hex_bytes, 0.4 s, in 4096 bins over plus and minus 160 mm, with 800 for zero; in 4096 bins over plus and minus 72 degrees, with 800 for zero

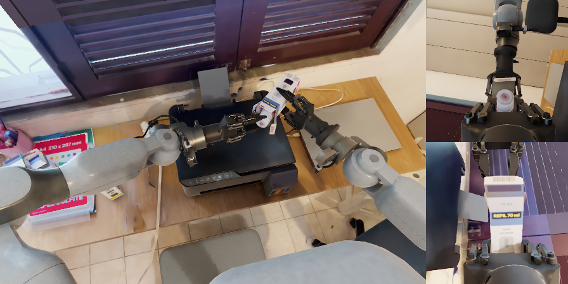R 192 664 472, -62 10 78, 1 -99 14, 50. L 139 658 382, 96 0 27, 4 99 -15, 33. Camera 985, 0 90 43, 100 0 0

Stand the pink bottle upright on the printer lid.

8047FB80080080080078B8117F97CD801802807C11
